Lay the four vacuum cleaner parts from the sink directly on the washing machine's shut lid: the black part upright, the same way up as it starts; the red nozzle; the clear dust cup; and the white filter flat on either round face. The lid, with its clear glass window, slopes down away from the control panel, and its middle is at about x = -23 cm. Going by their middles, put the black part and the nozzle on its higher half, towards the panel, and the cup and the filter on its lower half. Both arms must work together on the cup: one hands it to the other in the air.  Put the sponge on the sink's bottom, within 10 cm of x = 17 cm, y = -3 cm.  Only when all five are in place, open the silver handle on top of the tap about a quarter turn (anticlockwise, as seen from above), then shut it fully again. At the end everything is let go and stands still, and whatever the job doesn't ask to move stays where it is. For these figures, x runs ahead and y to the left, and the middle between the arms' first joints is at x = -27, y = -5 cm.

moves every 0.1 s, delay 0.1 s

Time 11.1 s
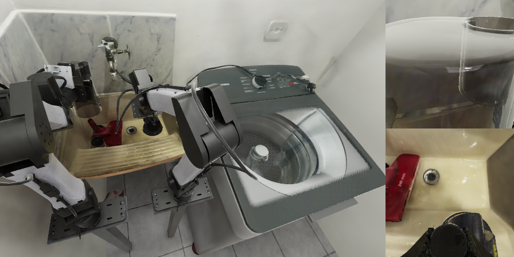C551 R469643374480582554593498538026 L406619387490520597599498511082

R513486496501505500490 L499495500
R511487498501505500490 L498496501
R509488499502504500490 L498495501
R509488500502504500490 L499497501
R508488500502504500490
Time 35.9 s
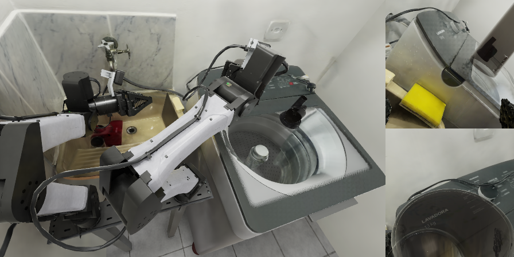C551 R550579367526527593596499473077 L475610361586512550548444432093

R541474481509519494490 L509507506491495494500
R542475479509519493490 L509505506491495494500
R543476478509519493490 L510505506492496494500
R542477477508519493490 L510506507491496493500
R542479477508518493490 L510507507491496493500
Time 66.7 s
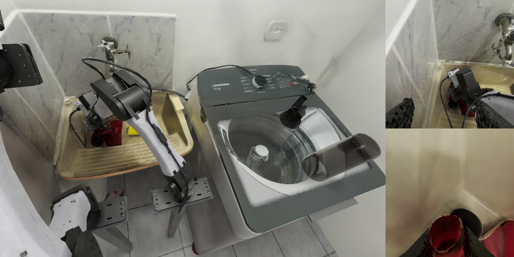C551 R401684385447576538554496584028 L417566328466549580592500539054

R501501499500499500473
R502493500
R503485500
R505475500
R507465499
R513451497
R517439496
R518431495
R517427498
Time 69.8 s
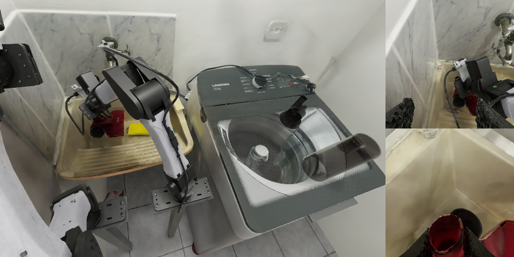C551 R408660383448577537554496584028 L417566328466549580592500539054

R536446481505513506490
R539429485508517509490
R540426489509519509490
R545436487507521507490
R552450485504521503490
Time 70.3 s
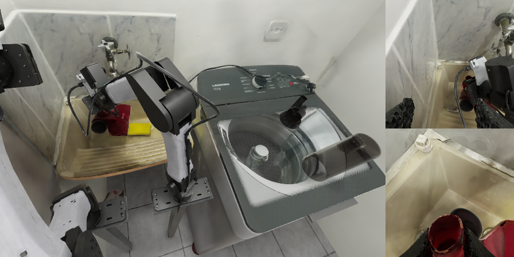C551 R421639377446569548564497577028 L417566328466549580592500539054

R557458485503522501490
R561460488502523499490
R564461490502524499490
R566462491502524498490
R569464492501524498490
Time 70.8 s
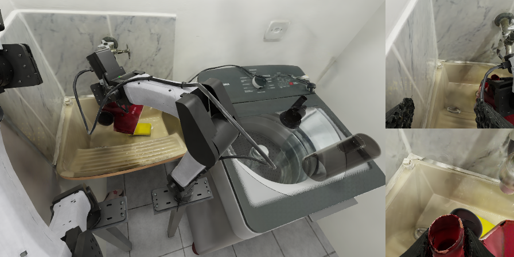C551 R439617371453562562579498562028 L417566328466549580592500539054

R572466494501526497490
R573464496501527497490
R566464498502526498490
R560466499503524499490
R557472500503523498490
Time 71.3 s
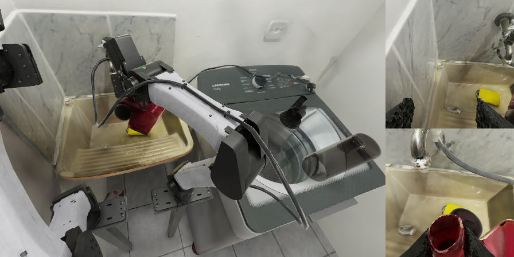C551 R461604367470562573591497540028 L417566328466549580592500539054

R543482500502518498490
R543482501503519498490
R546480501503521498490
R551477501504523498490
R555475502505525499490
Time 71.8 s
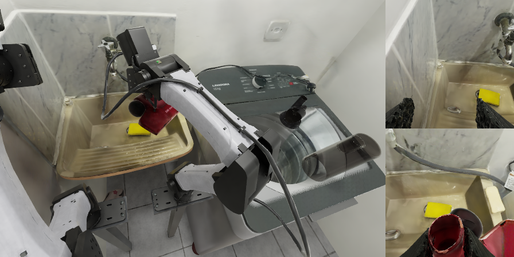C551 R476598367485563577597496523028 L417566328466549580592500539054

R557477501505525498490
R551481501505523498490
R552483501504524497490
R553484501504525497490
R548485501504523497490
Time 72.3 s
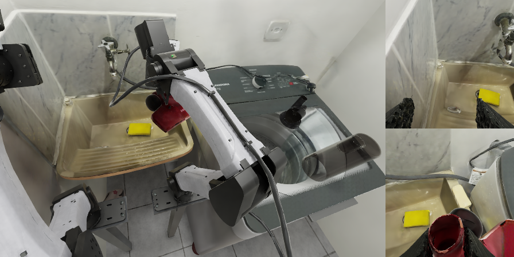C551 R492593368504561579600495498028 L417566328466549580592500539054

R549486501504524497490
R551487500504525497490
R545487500504522497490
R547488500504523496490
R548488501504524496490
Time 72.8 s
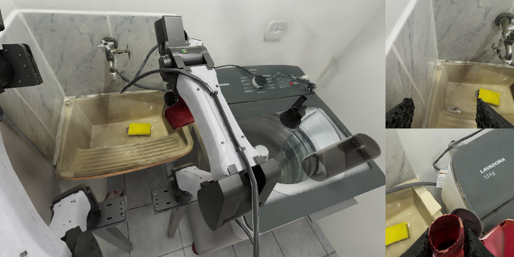C551 R508591369524560576596494474028 L417566328466549580592500539054

R543489501504522496490
R545489502503523495490
R546489502503524495490
R543489502503522496490
R545489501504523495490
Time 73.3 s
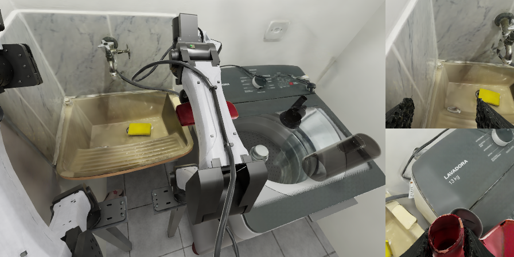C551 R523590370543559568587493452028 L417566328466549580592500539054

R546489501504523495490
R543488501505522495490
R546488502506522495490
R547488501507522495490
R548488501507522494490
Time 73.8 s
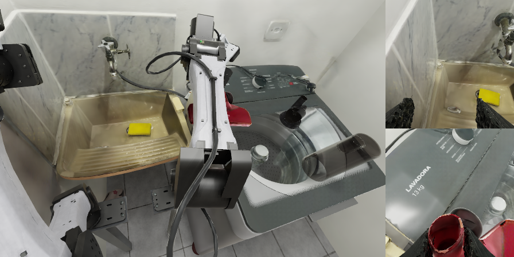C551 R537592370557560556574491434028 L417566328466549580592500539054

R548492500506521494490
R548495499506520494490
R551499497505521494490
R538499498504516494490
R536506497502514494490
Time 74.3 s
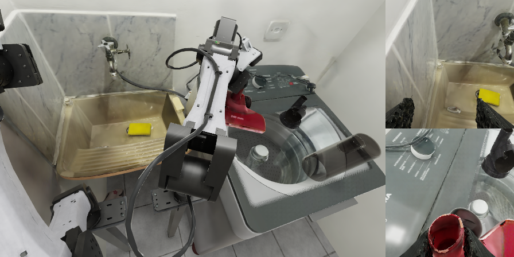C551 R554592369570557544557493418028 L417566328466549580592500539054

R539511494501514494490
R544514492500515494490
R538512494500513495490
R529511498501509495490
R523510499501507495490
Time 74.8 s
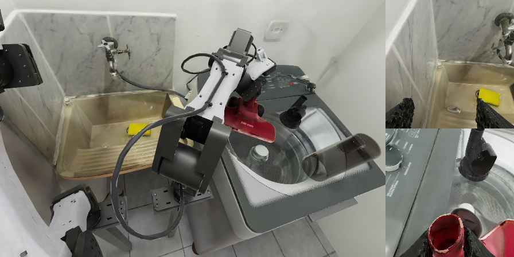C551 R567597367576555533544493411028 L417566328466549580592500539054

R521511499501507496490
R519511500500506496490
R516510500500505497490
R512507500500504497490
R509507500500503497490
